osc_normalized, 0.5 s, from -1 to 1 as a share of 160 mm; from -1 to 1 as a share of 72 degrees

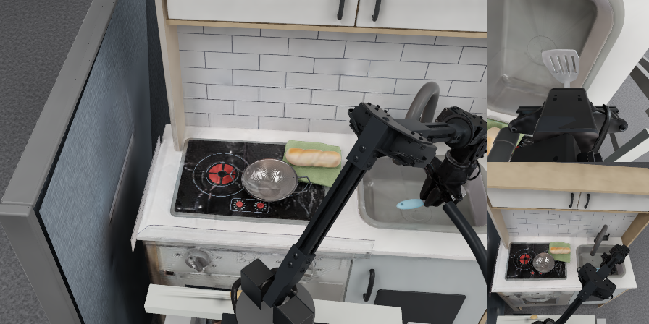R 283 -243 106, -8 24 -97, -93 -37 -1, 11. Camera -405 -10 900, 68 9 -73, 12 -99 -1

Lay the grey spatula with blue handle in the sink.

[0.203, -0.053, -0.255, -0.012, -0.006, 0.010, 1.00]
